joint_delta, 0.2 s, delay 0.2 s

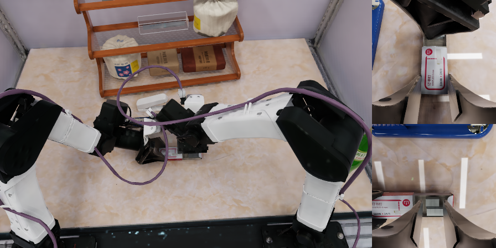R joints 52 104 61 -25 28 48, 273 -47 33, 56 -3 -83, -4 -100 2, 29. L joints -27 107 38 25 55 39, 262 33 22, -1 -92 -40, -100 1 1, 38. Camera -128 -8 745, 56 -3 -83, -6 -100 0

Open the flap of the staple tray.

R492480470534477500499 L500500500500500500497
